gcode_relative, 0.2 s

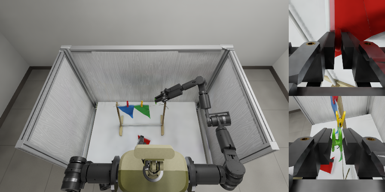R 537 -48 515, -9 82 -57, 98 -4 -21, 15. L 394 88 49, 63 0 -78, -71 41 -57, 8. Camera -124 26 1543, 56 2 -83, 1 -100 -1

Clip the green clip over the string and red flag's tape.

T1 G91 G1 X0.0 Y0.0 Z0.0 A0.0 B0.0 C0.0 S14.1
T2 G91 G1 X6.7 Y-5.4 Z29.4 A-0.9 B3.8 C0.0 S0.0
